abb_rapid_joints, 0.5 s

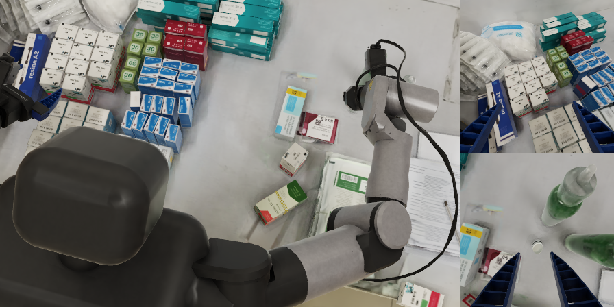R joints -44 -53 21 -60 115 -65 74, 530 -394 113, 41 11 -91, 27 -96 0, 44. L joints 16 16 35 -142 -123 -78 -63, 339 309 229, 78 -24 -58, -30 -95 -1, 102. Camera -39 -217 1338, 28 7 -96, 25 -97 0
T_ROB_R: MoveAbsJ [-43.7,-53.3,21.3,-59.9,115.1,-65.4,73.8], vmax, fine, tool0;
T_ROB_R: g_MoveTo 44.3;
T_ROB_L: MoveAbsJ [16.1,15.6,34.9,-142.4,-123.5,-77.6,-62.9], vmax, fine, tool0;
T_ROB_L: g_MoveTo 102.2;

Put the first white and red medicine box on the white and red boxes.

T_ROB_R: MoveAbsJ [-23.7,-69.4,13.0,-76.1,98.4,-72.2,49.9], vmax, fine, tool0;
T_ROB_R: g_MoveTo 45.8;
